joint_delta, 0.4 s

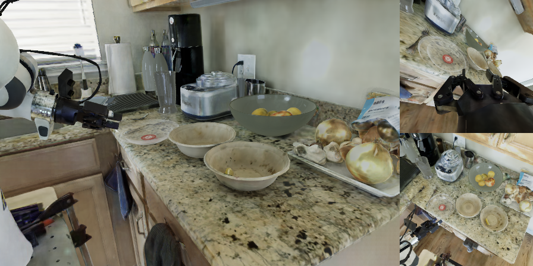R joints 72 16 -1 -146 -83 109 -58, 336 295 111, 89 -31 -35, -4 -80 60, 65. Camera 108 -485 360, 52 78 -36, 82 -57 -5

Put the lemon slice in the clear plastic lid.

R397376432436518664502500
